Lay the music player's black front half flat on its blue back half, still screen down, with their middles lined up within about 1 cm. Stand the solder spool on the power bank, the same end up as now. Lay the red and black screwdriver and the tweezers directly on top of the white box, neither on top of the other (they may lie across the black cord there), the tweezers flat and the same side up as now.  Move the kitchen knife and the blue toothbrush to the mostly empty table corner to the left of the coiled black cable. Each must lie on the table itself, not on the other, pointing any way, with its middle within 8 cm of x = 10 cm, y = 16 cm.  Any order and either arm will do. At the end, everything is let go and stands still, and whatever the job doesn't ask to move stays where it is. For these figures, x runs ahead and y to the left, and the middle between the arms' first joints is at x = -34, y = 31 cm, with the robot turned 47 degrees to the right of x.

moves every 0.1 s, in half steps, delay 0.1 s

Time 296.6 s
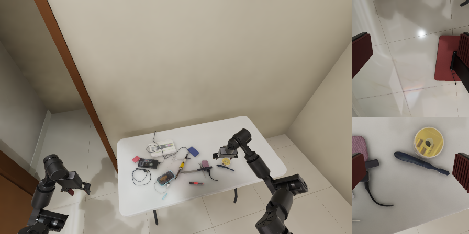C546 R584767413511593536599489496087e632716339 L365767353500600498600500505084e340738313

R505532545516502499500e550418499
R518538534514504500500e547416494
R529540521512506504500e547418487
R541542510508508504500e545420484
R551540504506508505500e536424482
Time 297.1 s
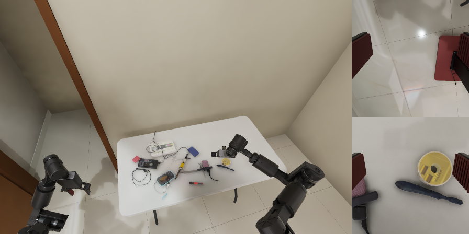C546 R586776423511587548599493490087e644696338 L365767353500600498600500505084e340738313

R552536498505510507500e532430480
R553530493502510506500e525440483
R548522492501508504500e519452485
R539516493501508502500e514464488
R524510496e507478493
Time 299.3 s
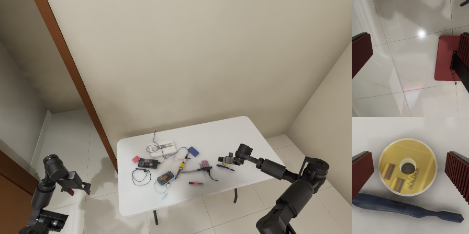C546 R599795424511586550598500480075e650687334 L365767353500600498600500505084e340738313

R499512498
R501510497
R500506500500498500480
R500502500500500500480
R500500500500500500485
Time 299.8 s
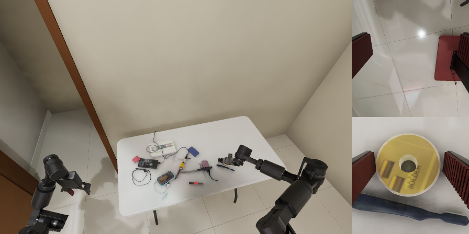C546 R599798424510586551598500480067e650689334 L365767353500600498600500505084e340738313

R500500500500500500494
R500500500500500500494
R502500499500500500494
R500492500500500500504
R500484500
R499464498
R500444500
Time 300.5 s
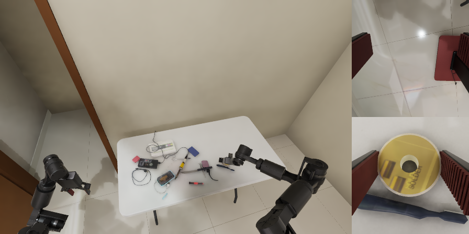C546 R599795423511586550598500479062e650686334 L365767353500600498600500505084e340738313

R482422502500490500500
R465412502500480500500
R476444504501488502500
R495480503
hold
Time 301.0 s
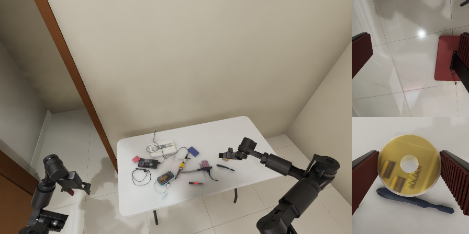C546 R594780424506586551599500488062e652678334 L365767353500600498600500505084e340738313

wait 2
R492500506e497506502
R473502521501494502500e488520511
R442504540503490505500e476538521
R410506557503486508500e461554534
R380506568504482509500e440568544
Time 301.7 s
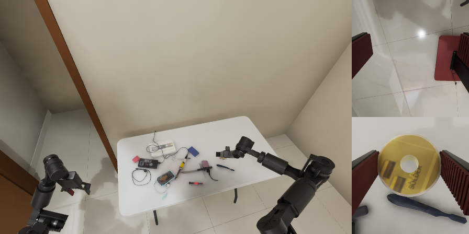C546 R587781429502586552600501494062e647683337 L365767353500600498600500505084e340738313

R352506571502478511500e420574550
R325508567502474511500e399576555
R301508557501472509500e378572555
R281508539500466507500e358564552
R265504519499462506500e345550543
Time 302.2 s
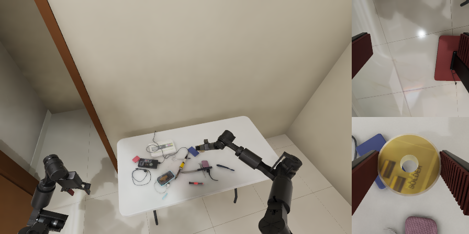C546 R541784446482584551597507521062e620701349 L365767353500600498600500505084e340738313

R258502494499462503500e335536531
R255498472500460500500e329522520
R262498448501456497500e332510506
R277498430501458497500e342498492
R300496417501460494500e355490483
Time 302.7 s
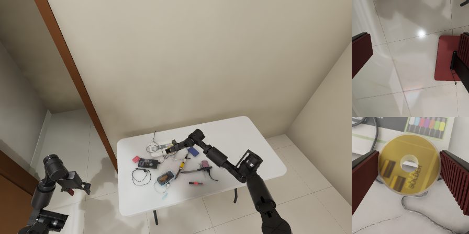C546 R489785440468585542585506553062e584707354 L365767353500600498600500505084e340738313

R330496416501464494500e375484477
R365496421501470494500e398484475
R405498437501478494500e426486478
R443498459501488497500e455492485
R476498483e481496494
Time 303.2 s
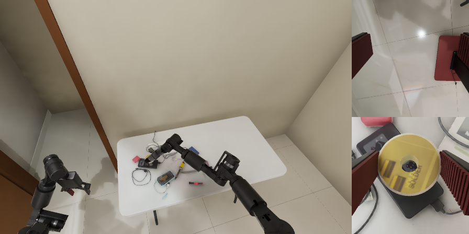C546 R454784422462586534567501574062e559704350 L365767353500600498600500505084e340738313

R493498497
hold
hold
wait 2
R499510503
R495522503
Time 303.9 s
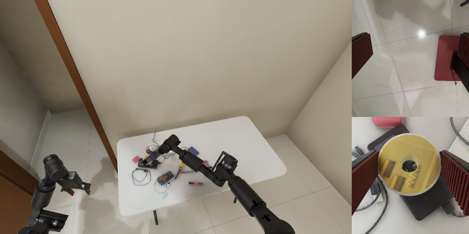C546 R452785421461586534567501575062e556704349 L365767353500600498600500505084e340738313

R497528502
R496528501
R498528501
R499528498
R499520498
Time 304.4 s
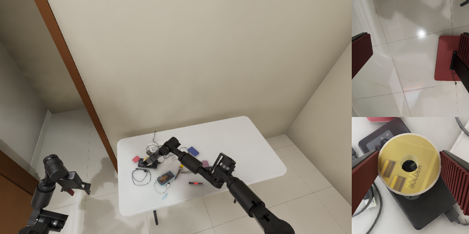C546 R452791422462586534567501575062e554705347 L365767353500600498600500505084e340738313

R500514500
R500510500
R500508500
R500504500500500500518
R500502500500500500518
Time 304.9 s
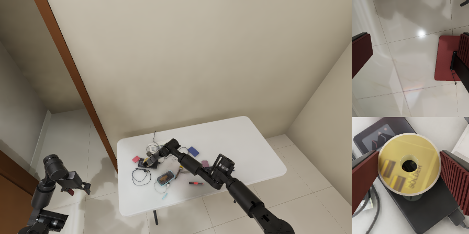C546 R451794422462586534567501575063e554706347 L365767353500600498600500505084e340738313

R500476500500500500515
R500452500500500500505
R512428492504490502473
R531414488505480504473
R557414480505472507480
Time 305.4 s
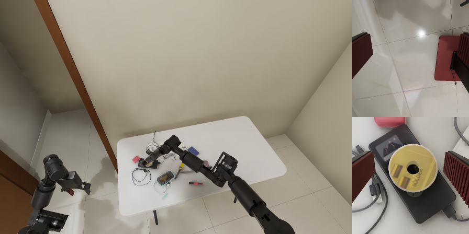C546 R453781420458585532561501579053e563705350 L365767353500600498600500505084e340738313

R574416473506466508500
R589428468506466508505
R593434465504466509500
R594436464501466509500
R594436464501466509500
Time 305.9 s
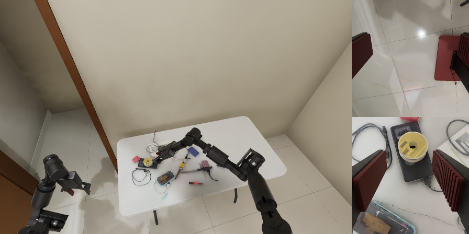C546 R473762410443580518531501595050e592704356 L365767353500600498600500505084e340738313

R558462482502482506500
R522490497
hold
hold
hold
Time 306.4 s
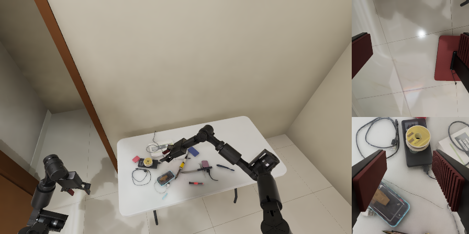C546 R481757408439578515524500597050e605703355 L365767353500600498600500505084e340738313

hold
R509506499e509502499
R533526492499494503500e536506489
R567550481499488503500e575510478
R601572467498486504500e604508465
R624582454499484506500e624498451
R641584444498486504500e633484440
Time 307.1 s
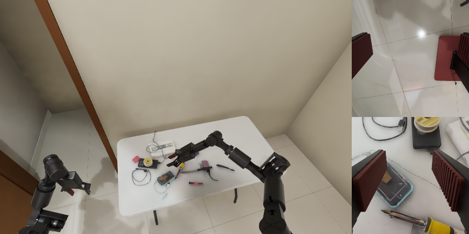C546 R497769402434575508511500599050e622703348 L365767353500600498600500505084e340738313

R647580435497490502500e629468433
R643570433497494502500e616454432
R634560434497496499500e597444436
R616548442e575442446
R589536453e552450459
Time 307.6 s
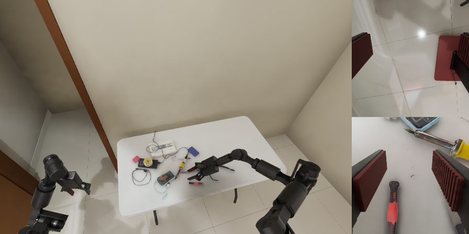C546 R530784386432573502504500600050e648695334 L365767353500600498600500505084e340738313

R556522471e529468475
R525510487e510486490
R505504497
R500500500
R501500502
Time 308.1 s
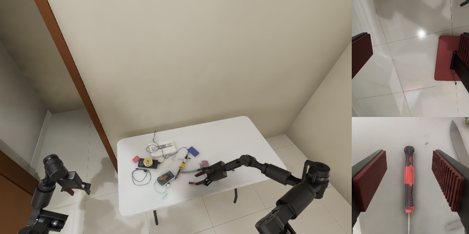C546 R537787382433574502505501600050e653690330 L365767353500600498600500505084e340738313

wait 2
R499508498502500499481
R499516498502500499481
R499520498500500500487
R499522498
R500522500
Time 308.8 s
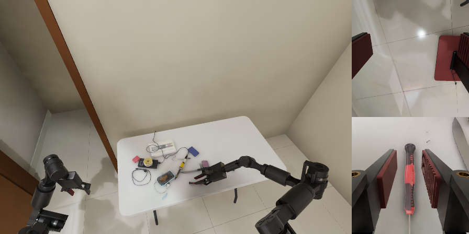C546 R537789382433574503504500600029e653691330 L365767353500600498600500505084e340738313

R502522499
R500520500
R500520500
R500518500
R500516500
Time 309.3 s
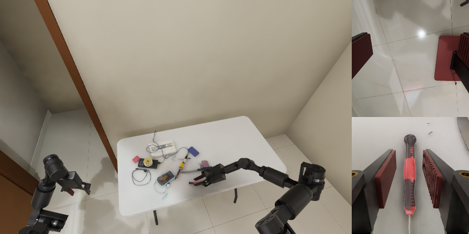C546 R537795382433574503504500600030e652695330 L365767353500600498600500505084e340738313

R501512502
R501510502
R502506499500500500480
R502502499500500500480
R500500500500500500486
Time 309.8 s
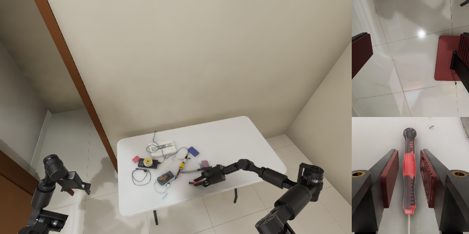C546 R537797382433574503504500600019e652697329 L365767353500600498600500505084e340738313

hold
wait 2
R500492500500500500507
R500484500
R500464500
R501444502
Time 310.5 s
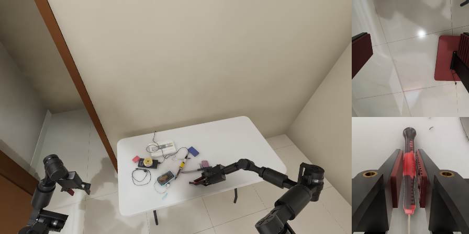C546 R537795382433574503505501600013e652695330 L365767353500600498600500505084e340738313

R490424517500510500500
R479414529500520500500
R485444520504510499500
R496482505
hold
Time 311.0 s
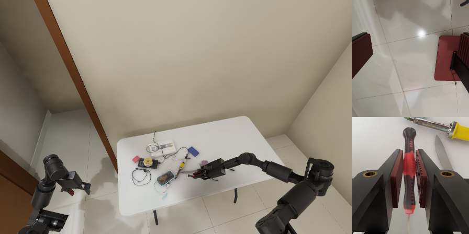C546 R534779386433574509513500599013e654684331 L365767353500600498600500505084e340738313

hold
hold
R496500512500502500500e495506503
R489502544503508501500e486522512
R474500586507514503500e474540523
R460500622508520504500e455558533
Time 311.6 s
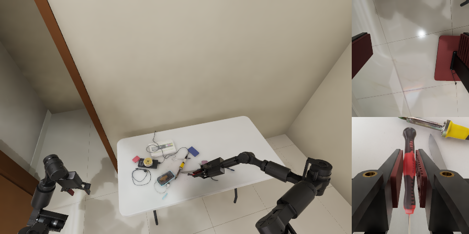C546 R533780394434574513518499598014e649689334 L365767353500600498600500505084e340738313

R446498647508524504500e436570544
R430498660508528504500e414574552
R417496662506532505500e393570557
R403496652502532506500e376560556
R392500633499530506500e360548555
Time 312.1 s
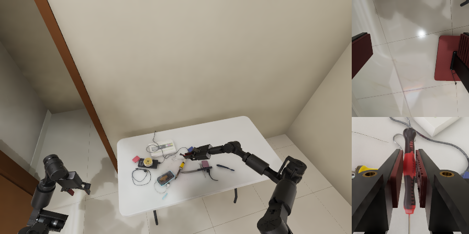C546 R519781430438571533542496591014e632703344 L365767353500600498600500505084e340738313

R384502607497530502500e350534547
R382504579496526501500e348518537
R382504555494522499500e354504528
R392506531493518497500e366494517
R407504513495514496500e388490507
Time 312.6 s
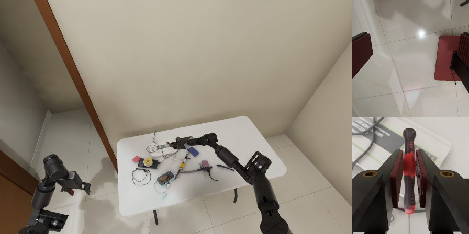C546 R492783453447573544564500577014e597709354 L365767353500600498600500505084e340738313

R430502504496510498500e416490502
R457500498e451492500
R482500498e481496501
R496500501
hold
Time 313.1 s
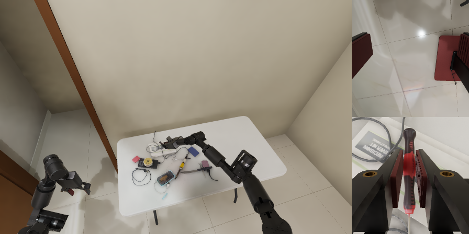C546 R480784453451575545568501573014e581708354 L365767353500600498600500505084e340738313

hold
hold
R501510502
R502520503
R502526503
R501528502
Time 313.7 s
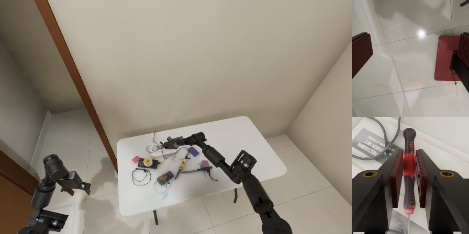C546 R481786454451574545568500573014e580708354 L365767353500600498600500505084e340738313

R500522500
R499514498
R497508499
R500508500
R500506500500502500515
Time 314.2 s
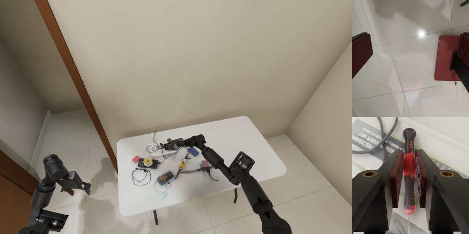C546 R481790454451574545568501573014e579710353 L365767353500600498600500505084e340738313

R500502500500502500515
R500476500500500500512
R500452500
R512428489499490496540
R526414482495482493540
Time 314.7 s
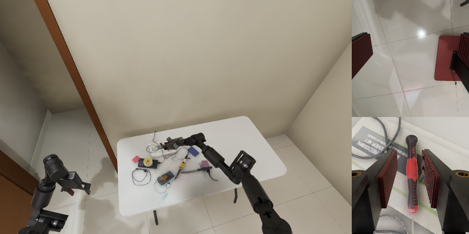C546 R481785453451575544568501573032e580708354 L365767353500600498600500505084e340738313

R522444490497488495540
R508480502499498498529
R501498502500500500517
R500500500500500500509
hold
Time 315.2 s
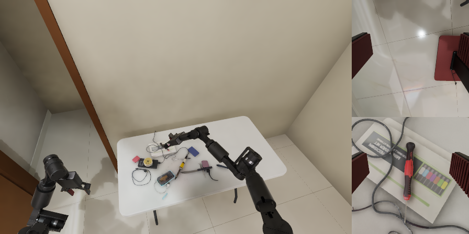C546 R484776452450577540563501577083e585703356 L365767353500600498600500505084e340738313

hold
hold
R507504495499496498500e506500501
R530512484499488491500e520500501
R562524470499480484500e540502502
R591532456499470477500e559500501
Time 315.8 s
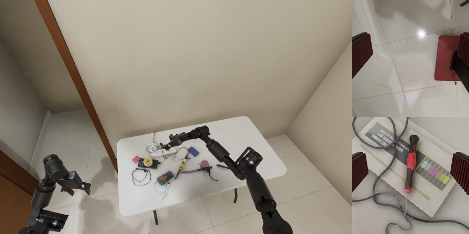C546 R490779448452580535556497583084e589703356 L365767353500600498600500505084e340738313

R613536439496462473500e571498497
R629536423494456470500e579494494
R640534411492450471500e584490491
R642526402491446472500e584488488
R639520399490448475500e580484486
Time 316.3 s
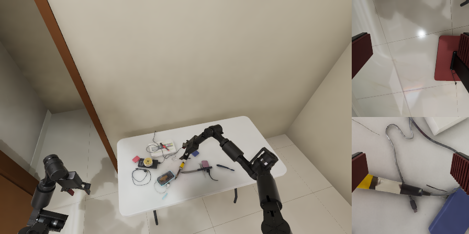C546 R518786430462591515518492598084e605701355 L365767353500600498600500505084e340738313

R626512401488452479500e572484484
R611506411489458484500e560484485
R584500432492470488500e547488487
R554500458494482492500e529492492
R522500482498492497500e511496498
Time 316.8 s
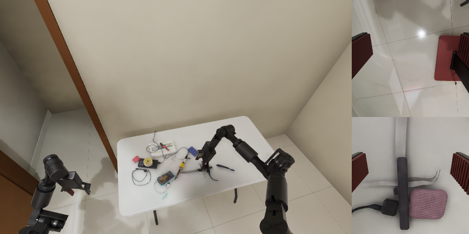C546 R545788408474596495479500598084e619698352 L365767353500600498600500505084e340738313

R503498498
hold
hold
hold
R500512500500502500460
R502522499500502500460
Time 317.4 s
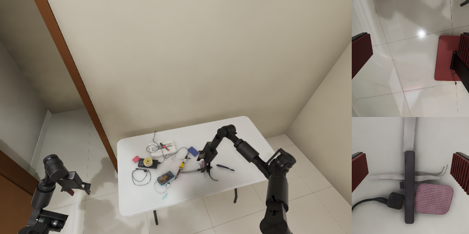C546 R546788407475597494477500597080e621698352 L365767353500600498600500505084e340738313

R502526499500500500460
R502526499500500500475
R500526500498500501494
R500528500
R500522500
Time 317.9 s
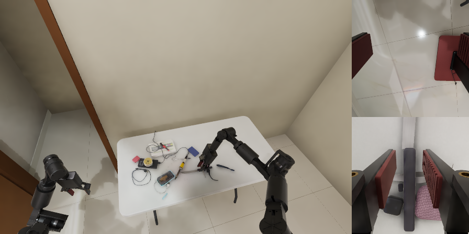C546 R547794407474596494478500597029e620700351 L365767353500600498600500505084e340738313

R500516500
R500510500
R499508498
R500506500500500500496
R500504500
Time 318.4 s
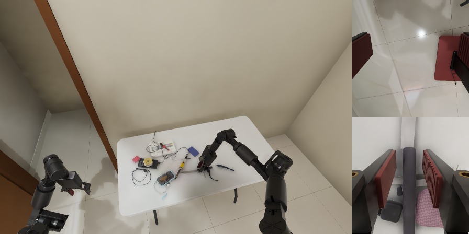C546 R546797407474596493478501597029e620702351 L365767353500600498600500505084e340738313

R500502500500500500493
hold
R500502500500500500495
hold
R500500500500500500495
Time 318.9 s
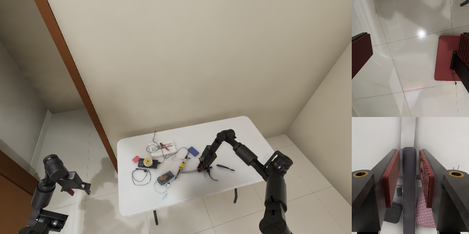C546 R546797407474596493478501597020e620702351 L365767353500600498600500505084e340738313

R500500500
R500502500
hold
R500500500500500500493
R500500500500500500493
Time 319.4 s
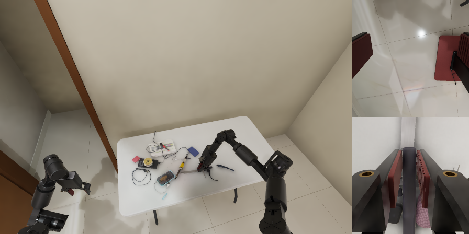C546 R546798407474596493478501597015e620702351 L365767353500600498600500505084e340738313

R500500500500500500494
R500500500500500500495
R500500500500500500495
R500498500501500497490
R500494500501500494490
R503490501502500492504
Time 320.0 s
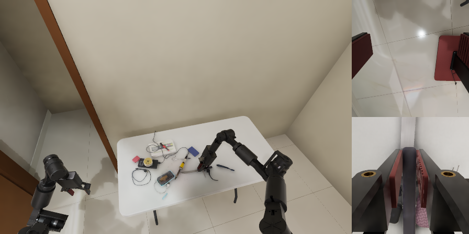C546 R546797407475597494478501597015e619702351 L365767353500600498600500505084e340738313

R506488501502500492500
R511482502503500486500
R517476503504500481490
R515464504501498502490
R511456505495498525504
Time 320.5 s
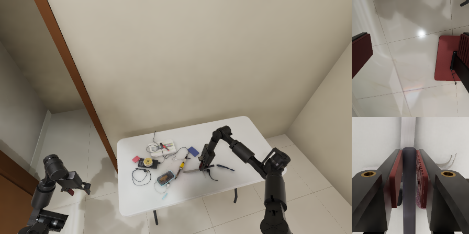C546 R548793407484599495477501597015e617698353 L365767353500600498600500505084e340738313

R496436498496512519500
R477418491499524506500
R479444495503512501490
R492480498
R503498501500500500504
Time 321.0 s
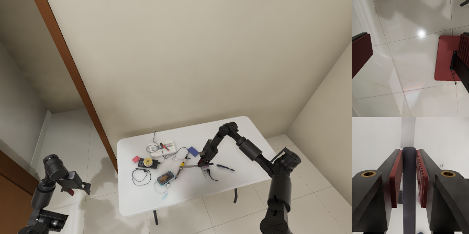C546 R545779406474596496486500599015e624694352 L365767353500600498600500505084e340738313

hold
hold
R500500500499500498490
hold
R498500501500500500504
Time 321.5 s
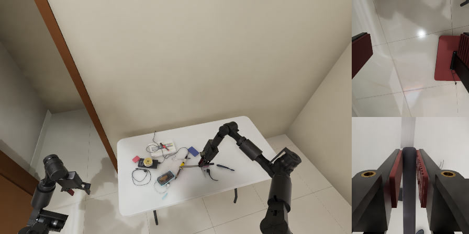C546 R546779406474597496487501599015e624694352 L365767353500600498600500505084e340738313

hold
hold
R491502501500502500490e496502501
R467504505500506500490e478508508
R436508510499512503504e454518515
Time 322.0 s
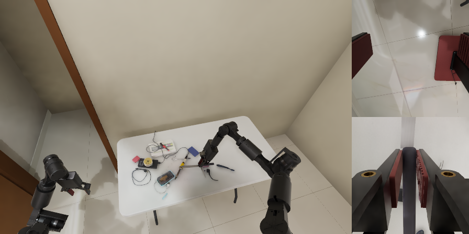C546 R545780407474597496488501599015e621694352 L365767353500600498600500505084e340738313

R400512510498518504500e430526519
R369514508497522502500e404528523
R342510500497522502490e381526521
R321508487497524502490e367524514
R308504472497526502504e353518504
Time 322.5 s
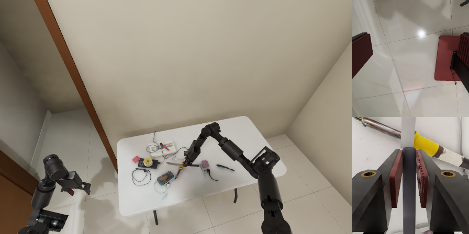C546 R511783408472596499511504599014e596700356 L365767353500600498600500505084e340738313

R300500453497526502500e345510493
R302494438497524499500e340500479
R307490421499522498500e341492466
R320488408501520497500e349486454
R337486401503516498500e362482444
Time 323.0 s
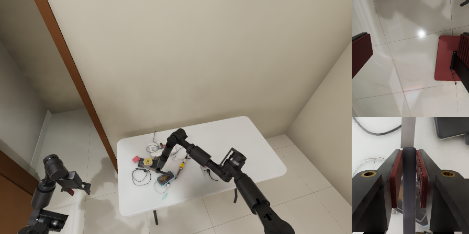C546 R469783395474596504534506594014e563701352 L365767353500600498600500505084e340738313

R358486399505514497500e379478440
R384488405505512497500e396478441
R409488417505510497500e418482445
R436492435506506498500e443486456
R463494460504502499490e469492476
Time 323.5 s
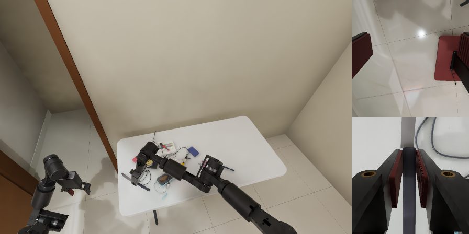C546 R439780373477597510547502588015e536696339 L365767353500600498600500505084e340738313

R486498483e488496489
R496500498500500500504
R500500500
hold
R500500500500500500490
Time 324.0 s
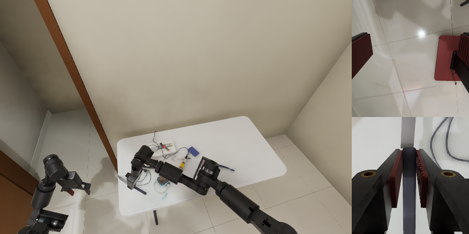C546 R435780369478597512548500588015e533696336 L365767353500600498600500505084e340738313

hold
R500500500500500500504
R502510499
R503522501
R503528501500502500490
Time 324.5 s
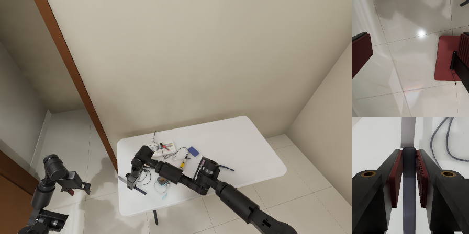C546 R436781369477597512548501588015e533696336 L365767353500600498600500505084e340738313

R503528501
R503528501500500500504
R503528501
R502528499
R502528499499502498490
